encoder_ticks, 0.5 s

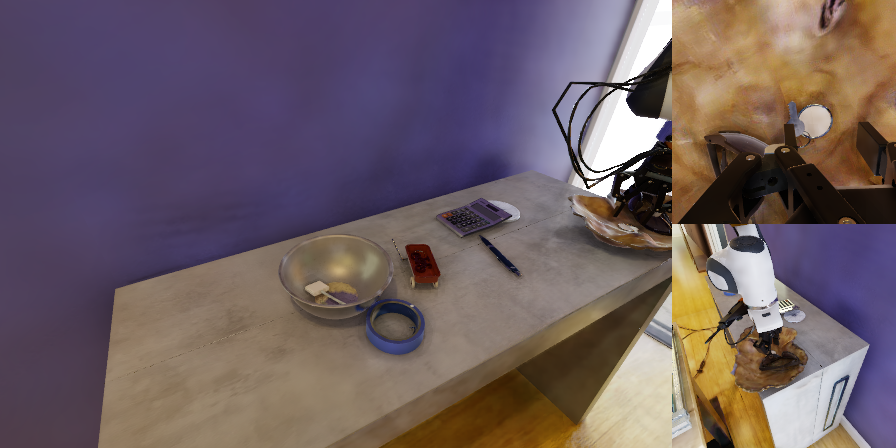R joints -20 19 4 -152 54 174 -9, 369 -144 41, 11 9 -99, 86 49 14, 48. Camera 143 754 443, 74 -42 -53, -51 -86 -3
1821,2265,2098,317,2665,4025,1946,48

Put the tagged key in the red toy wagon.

1828,2280,2097,313,2660,4027,1951,48
